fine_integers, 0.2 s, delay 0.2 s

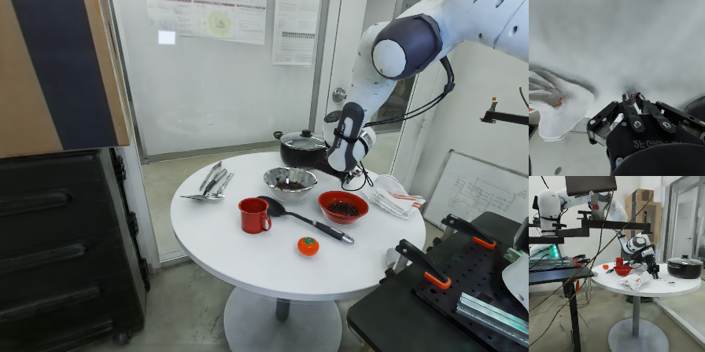R 641 -274 15, 8 -47 -88, 99 16 0, 15. Camera 33 550 506, 74 -50 -45, -55 -83 3
64082,-27434,1521,17610,20793,-4480,1526

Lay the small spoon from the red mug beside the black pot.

63890,-27432,1702,17636,20817,-4526,3446
